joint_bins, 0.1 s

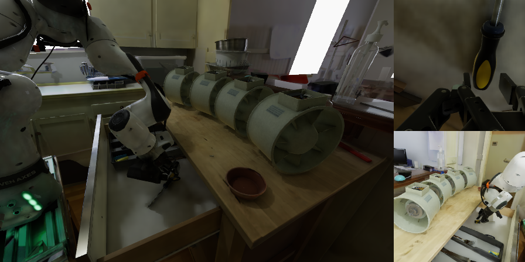R joints 52 45 -58 -149 132 135 -146, 425 -135 -156, 50 3 -87, -40 89 -20, 42. Camera 141 -597 321, 60 66 -45, 75 -66 3

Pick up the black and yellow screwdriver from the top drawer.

129 129 127 128 128 127 129 120
